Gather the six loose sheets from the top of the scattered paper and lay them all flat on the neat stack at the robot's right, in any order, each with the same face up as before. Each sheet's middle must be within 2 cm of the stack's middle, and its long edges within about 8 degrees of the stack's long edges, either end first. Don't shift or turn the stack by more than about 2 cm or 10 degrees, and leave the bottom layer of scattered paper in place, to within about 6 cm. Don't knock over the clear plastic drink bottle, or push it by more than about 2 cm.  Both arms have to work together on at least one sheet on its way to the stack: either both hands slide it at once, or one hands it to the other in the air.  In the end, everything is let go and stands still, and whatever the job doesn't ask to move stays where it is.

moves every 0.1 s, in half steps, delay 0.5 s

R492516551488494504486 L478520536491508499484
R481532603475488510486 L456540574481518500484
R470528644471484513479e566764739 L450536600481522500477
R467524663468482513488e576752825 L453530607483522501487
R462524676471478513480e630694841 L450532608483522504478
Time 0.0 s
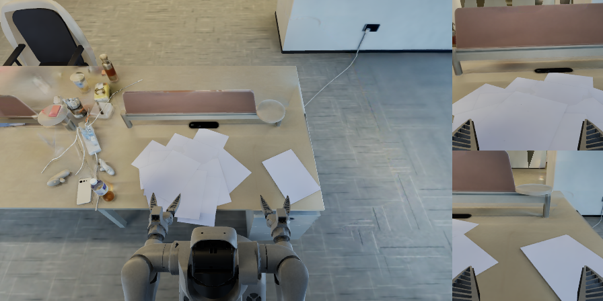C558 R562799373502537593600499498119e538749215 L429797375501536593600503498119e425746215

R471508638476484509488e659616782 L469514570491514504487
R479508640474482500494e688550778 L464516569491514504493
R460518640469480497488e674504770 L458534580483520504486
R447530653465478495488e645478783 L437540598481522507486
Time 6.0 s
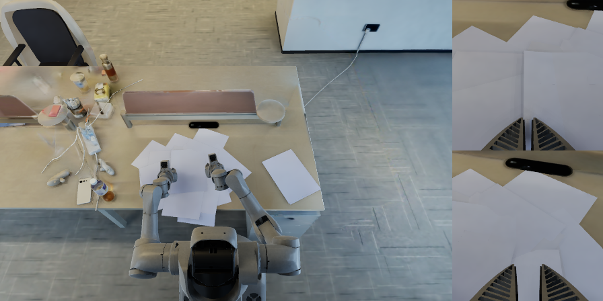C558 R481827435482574565596500527027e539786321 L424837430485574566598503519008e414790300

hold
hold
R491524523
R483548543500502500500
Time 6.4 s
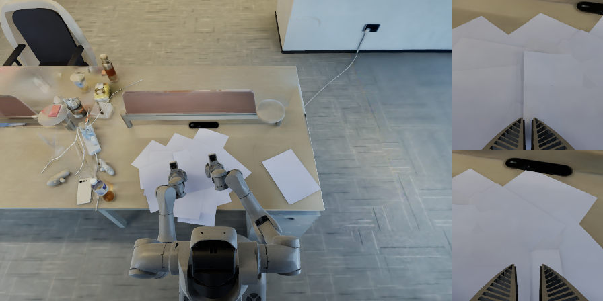C558 R481827435482574565596500527027e539786321 L431836428482574564596500527008e427793301

R489554545
R492546535
R497538520e486496500
R502528508e484502492
R493520493
R495512492
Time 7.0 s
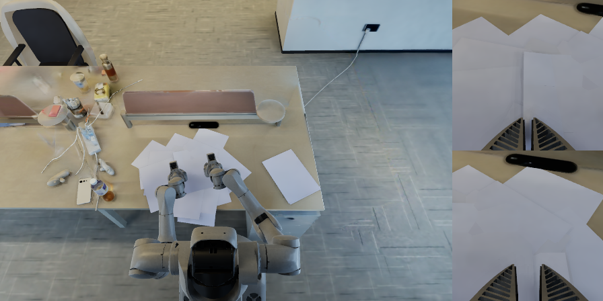C558 R478835441482574565596500527027e539785323 L431836428482574565596500527008e427793301

R498504496497500501473
R498504496497500501473
R498502496499500502491
R499500497499500502494
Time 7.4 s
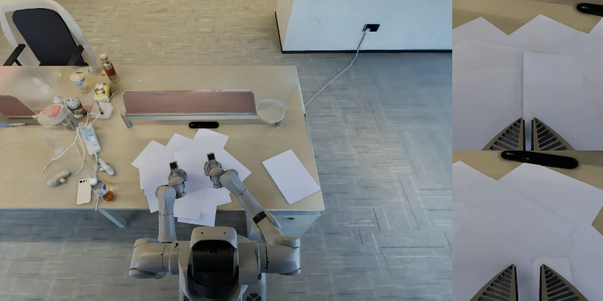C558 R478840444483573566596499526027e538784324 L431836428482574565596500527008e427793301

R499486497499500502494
R498472499500500500494
R497476498e480496497
R496488500e483498497
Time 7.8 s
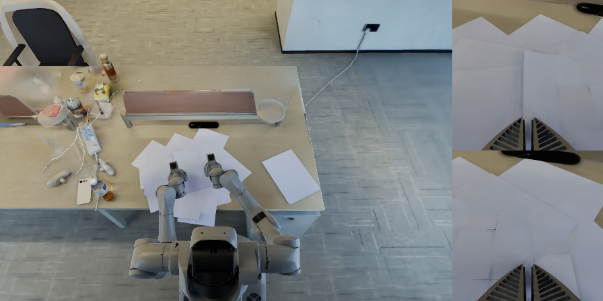C558 R478841444483574565596500526007e537784324 L431836428482574565596500527008e427793301

R495500497
hold
hold
hold
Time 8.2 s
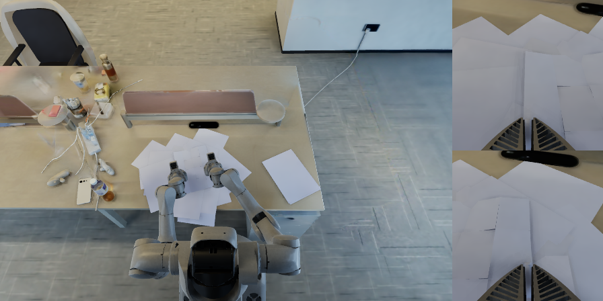C558 R478837444483574565597500526007e537784324 L431836428482574565596500527008e427793301

hold
hold
R517496499 L528498501
R533492497 L557496503
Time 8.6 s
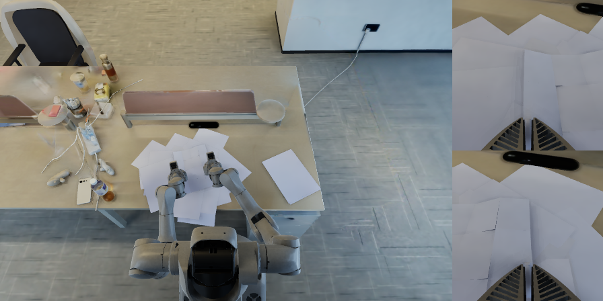C558 R477837444482574565597500526007e535784323 L431836428482574565596500527008e427793301

R557494495 L575496504
R572500498 L575496504
R583504499 L575496504e565500505
R582504497 L575498504e569498503
R582502497 L586498502
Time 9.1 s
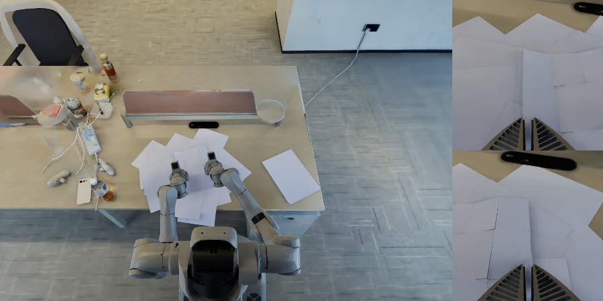C558 R481836444483574565597500526007e537785323 L437836428482574564596500527008e430793301

R581504498 L582500501
R583504499 L577500501
R584502498 L576498502
R552502497 L545498504e539492501
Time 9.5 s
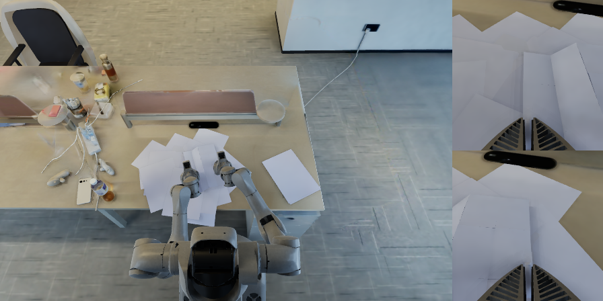C558 R493835444482574565597500526007e545786322 L449836429481574565596501527008e439793303

R518502497e528496503 L512498503e523496498
R498500496e516496505 L500500500500500500520
R504496505 L495502497499500502520
R501496506 L494502499499500502517
